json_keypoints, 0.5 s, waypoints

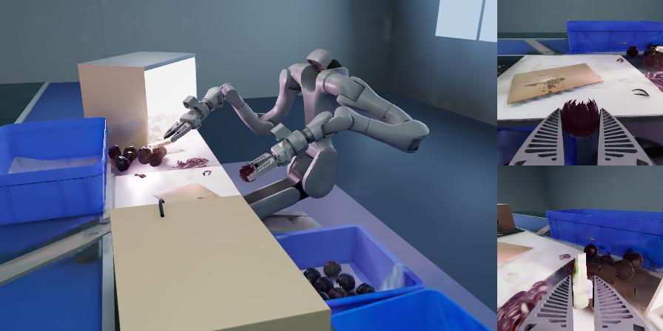R 633 -144 97, 78 49 -39, 53 -85 0, 36. L 429 302 65, 86 -9 -50, -11 -99 0, 67. Camera 954 1751 657, -32 -88 -34, -94 34 0
{"right": {"points": [539.6, -202.5, 143.4, 618.3, -120.1, 96.6, 648.0, -167.5, 96.6]}, "left": {"points": [325.2, 313.2, 124.4, 424.1, 258.9, 65.0, 433.3, 345.0, 64.6]}}

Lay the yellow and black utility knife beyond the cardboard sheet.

{"right": {"points": [600.3, -73.3, 139.2, 684.5, -1.1, 92.2, 696.0, -17.5, 92.1]}, "left": {"points": [209.0, 435.3, 98.8, 293.3, 411.6, 13.6, 293.4, 457.4, 13.4]}}
